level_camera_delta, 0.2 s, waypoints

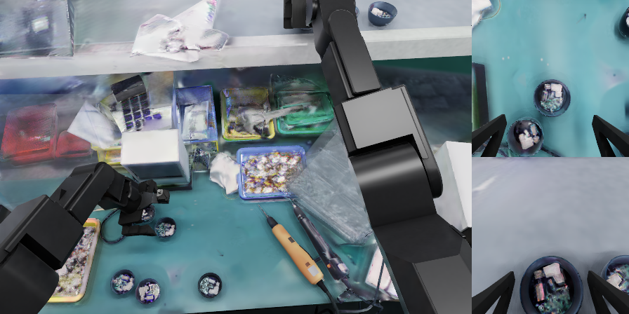R 158 460 681, -5 58 81, 100 -1 6, 79. L -214 841 355, 42 91 -1, -2 0 -100, 92. Camera 940, 0 84 54, 100 0 0

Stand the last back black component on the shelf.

R500500500500500500501 L500501499499500500499
